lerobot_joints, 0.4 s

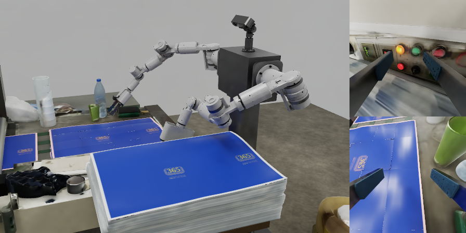R joints -10 43 -49 -33 14 -27 112, 596 -746 100, 70 8 -71, 1 -99 -10, 93. L joints -149 -110 -3 67 145 88 5, 446 13 79, 40 -1 -92, -92 1 -40, 60. Camera 985 1615 924, -32 -88 -34, -94 34 0
{"right_j1.pos": -10.0, "right_j2.pos": 43.1, "right_j3.pos": -48.8, "right_j4.pos": -33.1, "right_j5.pos": 13.9, "right_j6.pos": -27.2, "right_j7.pos": 112.3, "right_grip.pos": 99, "left_j1.pos": -149.4, "left_j2.pos": -109.7, "left_j3.pos": -2.9, "left_j4.pos": 67.2, "left_j5.pos": 145.3, "left_j6.pos": 88.4, "left_j7.pos": 4.8, "left_grip.pos": 64}

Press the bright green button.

{"right_j1.pos": -10.0, "right_j2.pos": 43.1, "right_j3.pos": -48.8, "right_j4.pos": -33.1, "right_j5.pos": 13.9, "right_j6.pos": -27.2, "right_j7.pos": 112.3, "right_grip.pos": 100, "left_j1.pos": -150.5, "left_j2.pos": -109.3, "left_j3.pos": -5.1, "left_j4.pos": 70.4, "left_j5.pos": 145.1, "left_j6.pos": 91.9, "left_j7.pos": 4.8, "left_grip.pos": 63}
